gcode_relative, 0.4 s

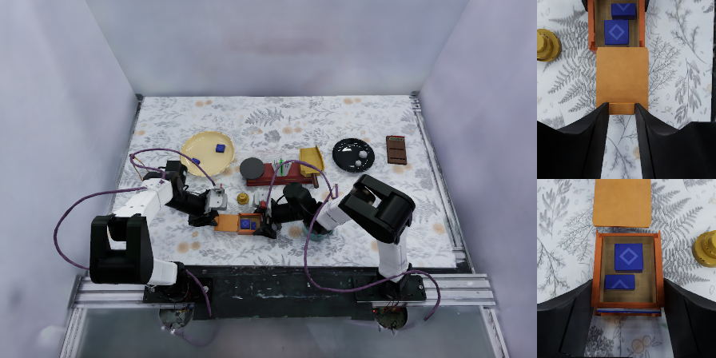R 203 82 28, 2 93 -37, 100 -1 1, 64. L 201 203 70, -4 -71 -70, -100 4 2, 26. Camera -174 26 968, 50 1 -87, -1 -100 -2

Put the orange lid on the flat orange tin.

T1 G91 G1 X0.3 Y0.6 Z0.0 A0.0 B0.0 C0.0 S22.6
T2 G91 G1 X-0.4 Y-1.5 Z-0.6 A-0.3 B0.2 C0.0 S0.0
